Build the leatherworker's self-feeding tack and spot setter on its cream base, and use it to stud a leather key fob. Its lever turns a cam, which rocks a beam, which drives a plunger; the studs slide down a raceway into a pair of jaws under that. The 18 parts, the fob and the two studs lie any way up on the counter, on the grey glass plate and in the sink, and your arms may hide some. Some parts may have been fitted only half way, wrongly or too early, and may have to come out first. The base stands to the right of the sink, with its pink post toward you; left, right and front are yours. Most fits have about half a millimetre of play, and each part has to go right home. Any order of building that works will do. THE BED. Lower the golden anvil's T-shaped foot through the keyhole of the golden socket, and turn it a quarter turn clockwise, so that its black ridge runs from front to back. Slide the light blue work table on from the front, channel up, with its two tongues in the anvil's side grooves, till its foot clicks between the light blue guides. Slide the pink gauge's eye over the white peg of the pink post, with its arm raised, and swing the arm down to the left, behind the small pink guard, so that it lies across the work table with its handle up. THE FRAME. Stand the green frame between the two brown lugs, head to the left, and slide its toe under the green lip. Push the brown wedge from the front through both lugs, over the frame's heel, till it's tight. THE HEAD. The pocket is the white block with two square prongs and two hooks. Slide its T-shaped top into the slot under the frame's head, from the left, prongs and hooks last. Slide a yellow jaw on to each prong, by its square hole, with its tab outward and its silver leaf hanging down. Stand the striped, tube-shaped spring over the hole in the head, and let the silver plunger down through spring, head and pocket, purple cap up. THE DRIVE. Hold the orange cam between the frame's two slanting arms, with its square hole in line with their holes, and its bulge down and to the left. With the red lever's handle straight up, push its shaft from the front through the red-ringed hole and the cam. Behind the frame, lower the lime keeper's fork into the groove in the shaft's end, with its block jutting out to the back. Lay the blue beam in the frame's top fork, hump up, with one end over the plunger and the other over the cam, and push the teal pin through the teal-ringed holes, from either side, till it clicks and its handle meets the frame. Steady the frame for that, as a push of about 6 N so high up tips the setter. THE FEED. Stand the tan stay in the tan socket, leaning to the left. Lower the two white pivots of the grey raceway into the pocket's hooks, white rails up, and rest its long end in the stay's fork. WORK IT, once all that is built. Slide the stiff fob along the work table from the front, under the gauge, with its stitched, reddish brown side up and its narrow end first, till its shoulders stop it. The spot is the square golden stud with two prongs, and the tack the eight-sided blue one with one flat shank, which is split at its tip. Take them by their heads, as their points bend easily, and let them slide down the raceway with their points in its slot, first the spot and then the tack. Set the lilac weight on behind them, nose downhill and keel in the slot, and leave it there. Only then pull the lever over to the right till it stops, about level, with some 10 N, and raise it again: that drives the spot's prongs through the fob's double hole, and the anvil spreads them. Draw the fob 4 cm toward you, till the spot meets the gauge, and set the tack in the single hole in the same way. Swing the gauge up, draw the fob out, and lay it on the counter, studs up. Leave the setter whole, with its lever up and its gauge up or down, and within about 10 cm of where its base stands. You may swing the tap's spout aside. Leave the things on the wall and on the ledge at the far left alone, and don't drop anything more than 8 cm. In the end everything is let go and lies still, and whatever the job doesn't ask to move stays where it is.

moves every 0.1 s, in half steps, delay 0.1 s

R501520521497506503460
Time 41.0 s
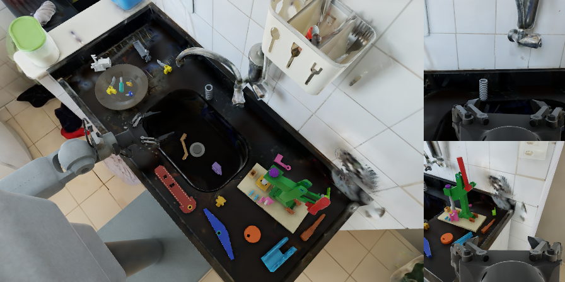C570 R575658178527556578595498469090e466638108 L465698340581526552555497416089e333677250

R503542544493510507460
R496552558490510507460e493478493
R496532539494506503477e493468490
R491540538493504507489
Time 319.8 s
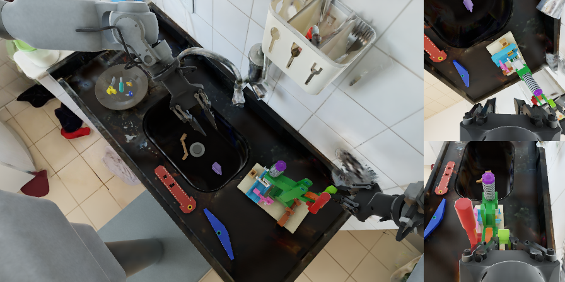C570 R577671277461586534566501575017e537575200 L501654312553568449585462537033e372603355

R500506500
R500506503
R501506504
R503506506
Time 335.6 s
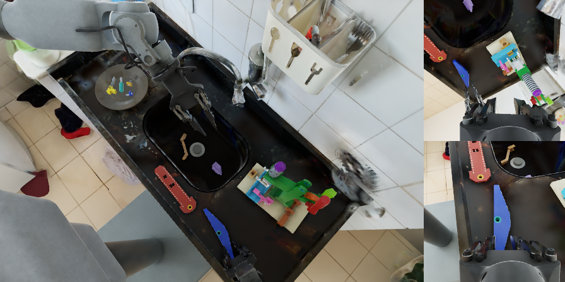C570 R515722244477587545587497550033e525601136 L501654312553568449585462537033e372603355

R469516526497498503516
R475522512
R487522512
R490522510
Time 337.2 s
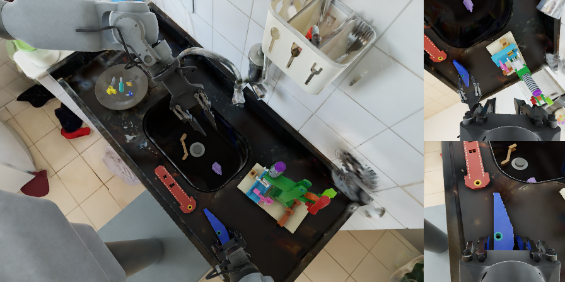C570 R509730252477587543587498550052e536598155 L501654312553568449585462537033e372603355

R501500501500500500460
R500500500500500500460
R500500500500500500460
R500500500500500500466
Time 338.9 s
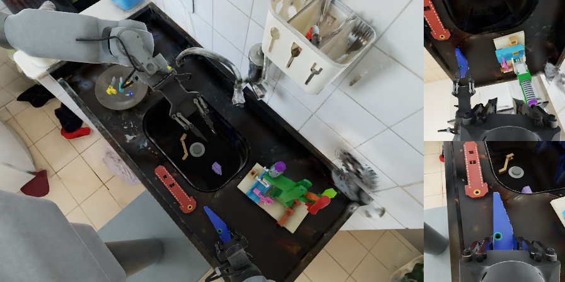C570 R510721255479585549586492551035e532598147 L502661310559560447575482563029e367609355

R500460550534494487490 L494534484473478512500
R500460550534494487490 L495534486473476512500
R501464548534494487490 L494536484473476512500
R497466547532494487490 L495536483473476512500
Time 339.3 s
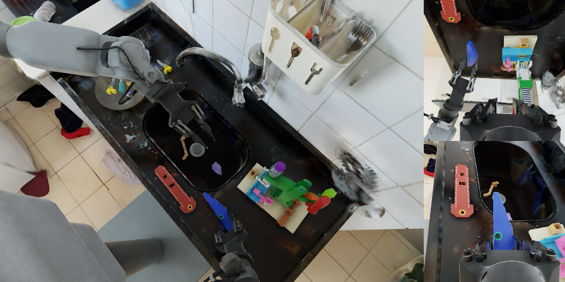C570 R511712266484571568581469550035e529602142 L501666308565554446563501577029e364613354

R498468545532494487490 L495536483473478512500
R498466548533492486490e512510516 L492534483474478510500
R500470544532492487490e519510526 L494534484474476510500
R498470545532492487490 L492534483473476512500
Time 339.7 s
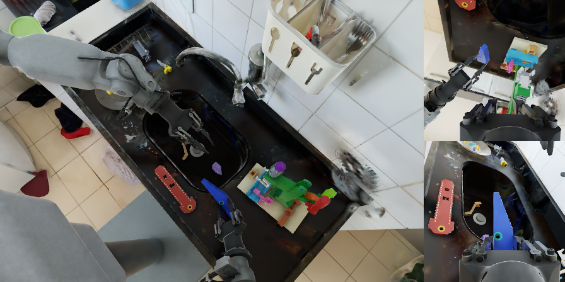C570 R511704277488554583574449544035e530603144 L501673306570549449548520585029e361617353

R498470545530492486490 L494534481473478512500
R495486527517494492490 L495522488484488506500e492522494
R495490524516494494490 L495520488486490505500e492520494
R500480530520494492490 L500516492484484506500
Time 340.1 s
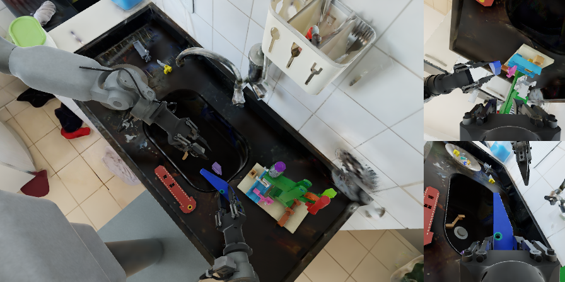C570 R511698284488538592568436536035e535605151 L500678304574546451535536586029e358620352

R497482530519494491490 L498520489484486506500
R497492517510496493490 L496510490490494504500
R495494515507496496490 L496506496
R499488517510498496490
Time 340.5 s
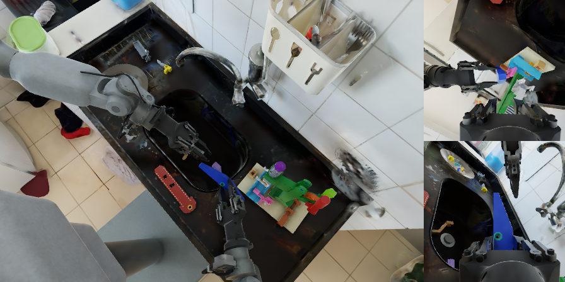C570 R511695289487529595564429531035e537606157 L500680303576544453527545585029e358622351

R499488517510498496490
R498494513509498497490
R500494511507498496490
R498494510507498496490
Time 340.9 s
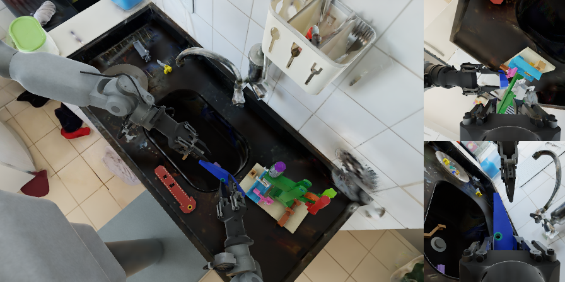C570 R512693292486523596561426526035e539607160 L500680302576544453527545585029e358622351

R498492513506498497490
R498494513506498497490
R500494508506498497490
hold
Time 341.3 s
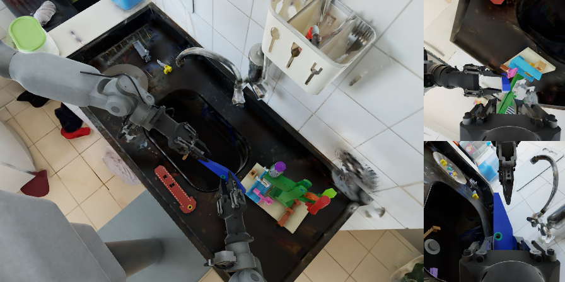C570 R512691294486519597559423524035e540608162 L500681302576544453527545585029e358622351

hold
hold
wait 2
L516510491499498501500
L529518484
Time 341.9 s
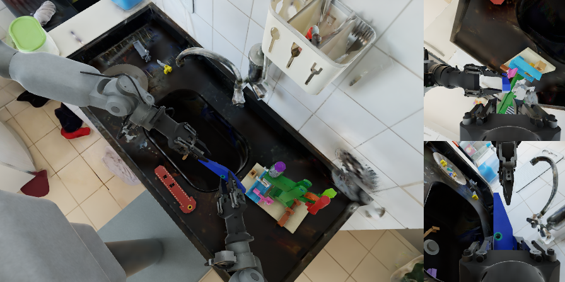C570 R511691294485518597559423523035e540609163 L501681302576544453526545585029e358623351

L533518480
L527516488499498501500
L523512492
L519510494
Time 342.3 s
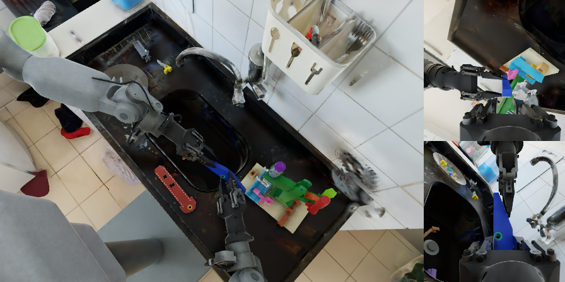C570 R511691294485518597559423523035e540609163 L506684299576545453525546585029e364625353

L516508496497500500500
L513506496
L513506496
L514506495
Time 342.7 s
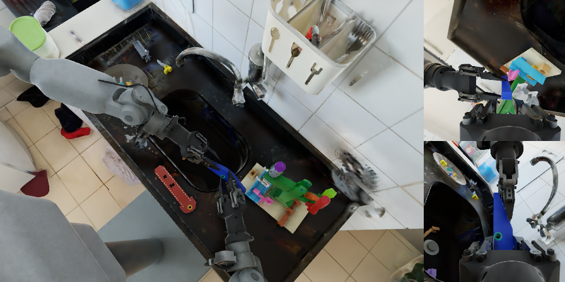C570 R511691294485518597559423523035e540609163 L508686297576544453525548584029e368627353

L512506495
L507504499
L504500502
hold
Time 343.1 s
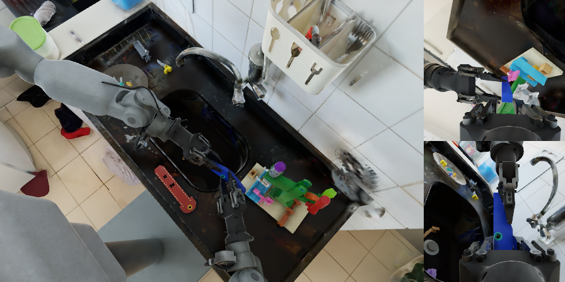C570 R511691294485518597559423523035e540609163 L510687296576544452525548584029e370627353

hold
hold
L503498500500498500471
L503498500500498500471
L500498497501500499482
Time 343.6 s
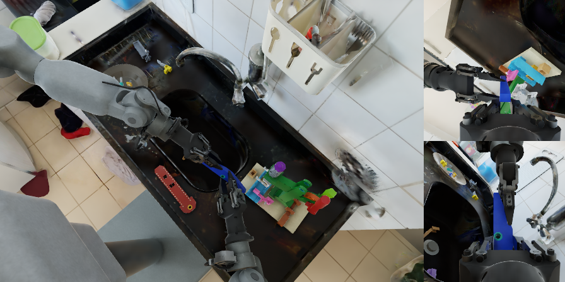C570 R511691294485518597559423523035e540609163 L510687297576545453524548584016e370628353

L500500500501500499487
L500500500500500500487
L500500500500500500487
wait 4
R499500499500500500514
R499500499500500500513
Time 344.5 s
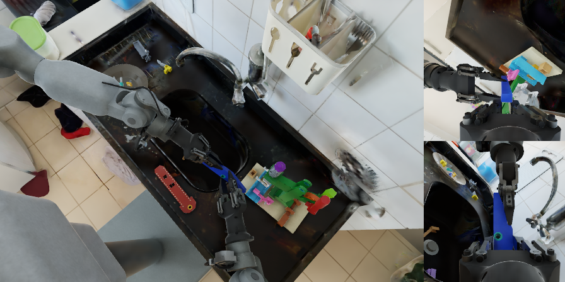C570 R512691294485518597559423523035e540609163 L510687297576544453525547585014e370628353

R499500501500500500511
R503500500
hold
hold
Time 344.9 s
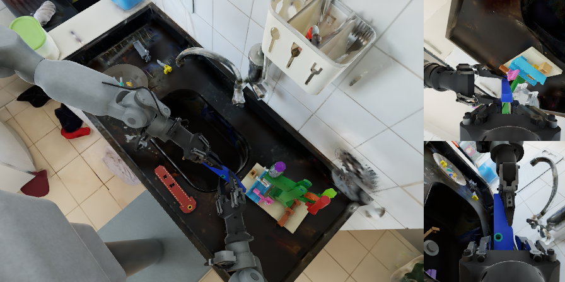C570 R511691294485518597559423523046e540609162 L510687297576544453525547585014e370628353

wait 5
R502498485
R504494469
R508490447
R511486432
R513488447
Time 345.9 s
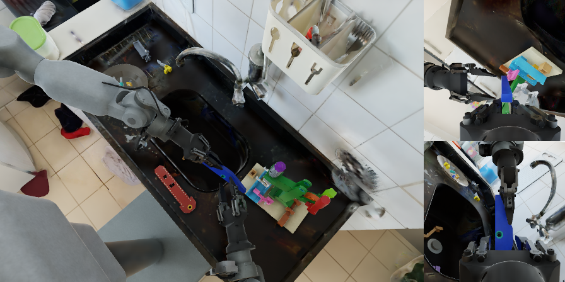C570 R512690287484518597559423524046e537608155 L510687297576544453525547585014e370627353

R511492476 L507472507
R504494496 L515444513
L523424519
L521424516
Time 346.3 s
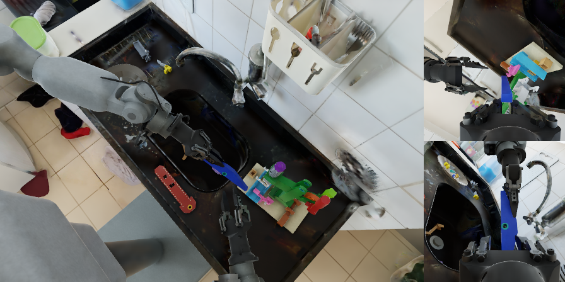C570 R514689282486518597559423523046e533608147 L512681298576545453524548584014e370625354

L519424515
L519424512502500496490
L520424501505502493490
L517424492505504493490
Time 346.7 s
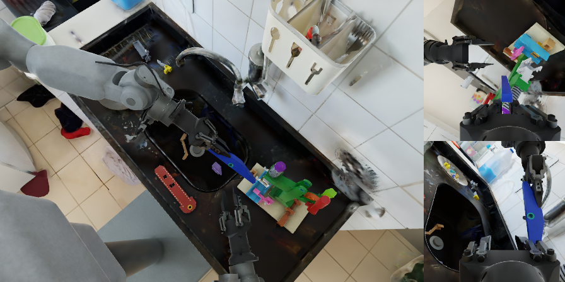C570 R514689282486518597559423523046e533608147 L515667301577544453525547585014e371622355

L517422487503506492490e510496502
L525428485506506489490e518500502
L532432481508508488490
L533436480508508488490
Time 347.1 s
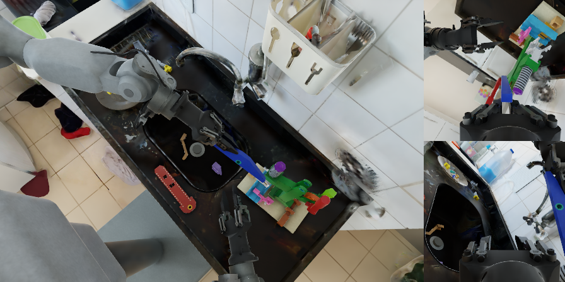C570 R513689282485518597559423523046e533608147 L519653298577541452531543585014e374620355

L546440490508508485490
L557448491509510483490
L560454494509508483490
L567466498509508483490
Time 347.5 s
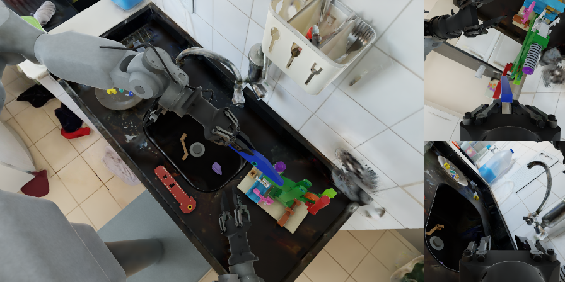C570 R513689282485518597559423523046e533608147 L529643295578536449540534585014e383619356

L572480501509510483490
L572488504510510485490
L571504505510510485490
L571516503512510483490
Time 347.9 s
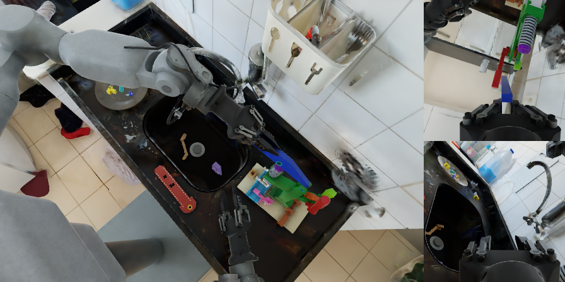C570 R513689282485518597559423523046e533608147 L542639293577531445551522583014e396619355

L566526504509508486490
L553534489512512483490e556528484
L539538480514516479490
L522526482509510486490
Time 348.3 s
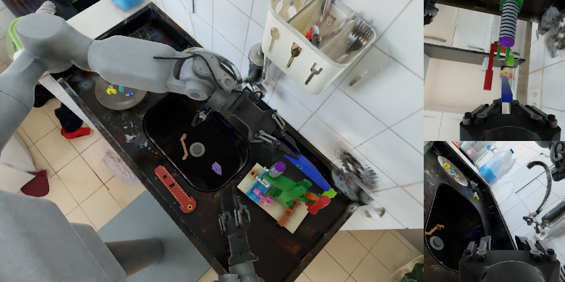C570 R513689282485518597559423523046e533608147 L553644291576526440560508579014e408622353

L517520487506504495490
L516516479
L515520475500502497490
L512518483
